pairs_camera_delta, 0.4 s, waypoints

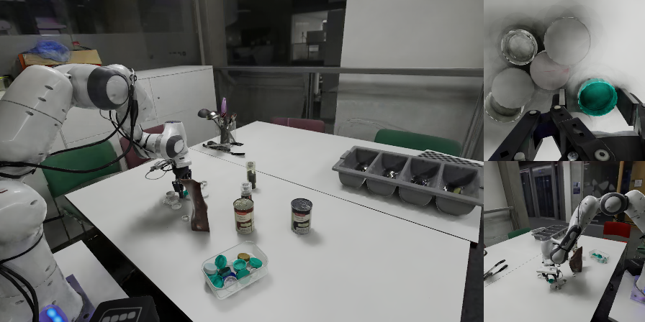R -263 149 1200, 6 91 41, 28 -41 87, 57. Camera 636, -6 -91 -42

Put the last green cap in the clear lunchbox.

position x=+0 y=+0 z=+3 rotation rx=+0.3 ry=+0.1 rz=+0.2 grip=-1
